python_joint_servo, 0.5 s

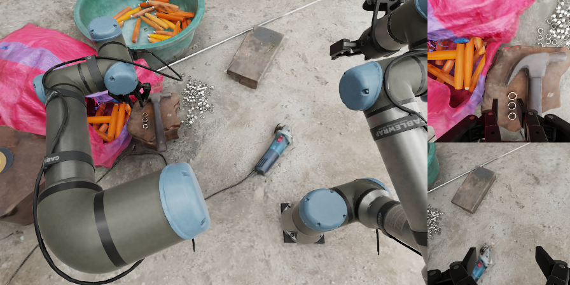R joints -73 -54 -111 -77 83 15, 376 -349 433, 50 1 -87, 0 -100 -1, 88. L joints -66 -69 -122 -80 91 13, 355 302 227, 1 1 -100, 17 -99 0, 31. Camera -176 16 977, 45 1 -89, 2 -100 -1
right.servo_j([-1.271, -0.939, -1.934, -1.351, 1.453, 0.266])
right.gripper.move(0.088)
left.servo_j([-1.158, -1.201, -2.131, -1.388, 1.594, 0.232])
left.gripper.move(0.031)

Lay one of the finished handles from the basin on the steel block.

left.servo_j([-1.152, -1.530, -1.785, -1.359, 1.588, 0.203])
left.gripper.move(0.038)
